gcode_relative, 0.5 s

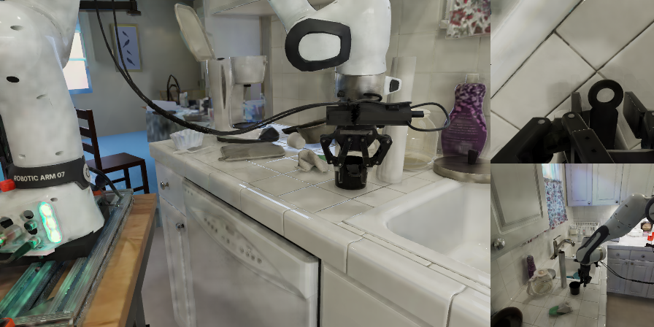R 576 -1 44, 4 13 -99, -94 35 0, 41. Camera 264 -629 282, 13 95 -28, 99 -15 -4

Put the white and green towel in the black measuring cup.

G91 G1 X0.3 Y-0.2 Z0.3 A-0.1 B0.4 C-0.4 S53.0
